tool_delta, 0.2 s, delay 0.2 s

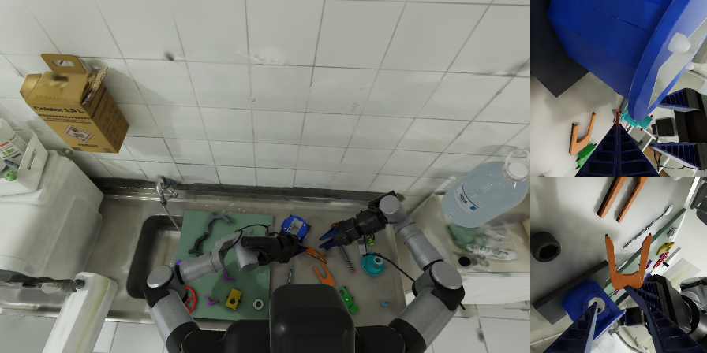R 199 1077 305, -77 57 -28, -22 -65 -73, 52. L 138 1096 289, 76 61 21, 42 -72 55, 3. Camera 1170, -1 88 48, 100 1 0

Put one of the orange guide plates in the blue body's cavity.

R500500500500500500499 L488493480508505507497
